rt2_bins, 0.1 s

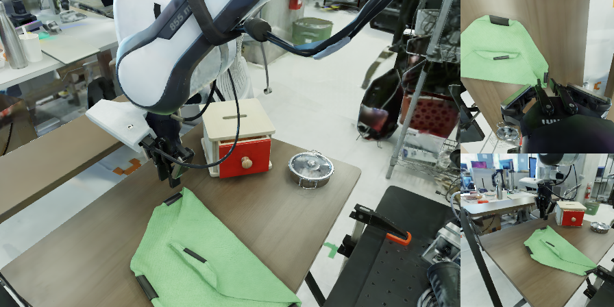R 676 65 81, -2 0 -100, 100 -6 -2, 29. Camera 255 402 528, 50 -63 -60, -78 -62 0

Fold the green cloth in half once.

0 128 128 128 128 128 128 172
